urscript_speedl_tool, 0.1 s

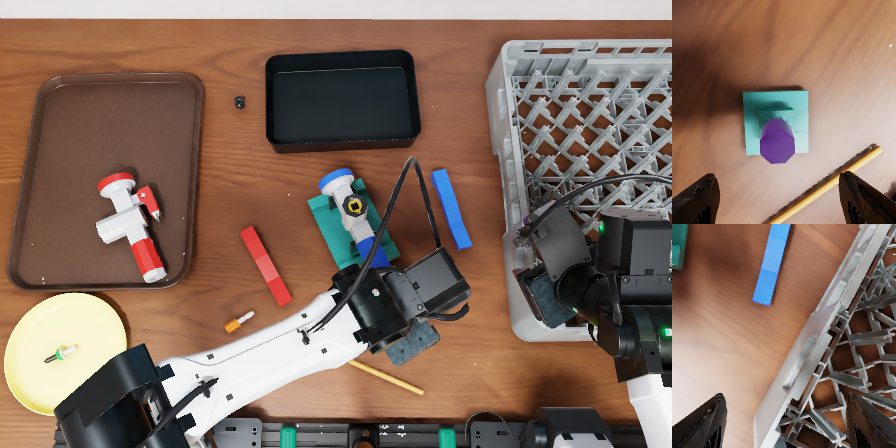R 263 715 196, -16 85 50, 86 -13 49, 56. L 93 787 136, 27 96 12, 51 -4 -86, 55. Camera 898, 0 94 34, 100 0 0

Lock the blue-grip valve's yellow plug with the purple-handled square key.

speedl(in_tool([0.000, 0.000, 0.000, 0.00, 0.00, 0.00]), a=5) # right
rq_move(97) # right
speedl(in_tool([-0.002, -0.001, 0.005, 0.00, 0.00, 0.00]), a=5) # left
rq_move(97) # left
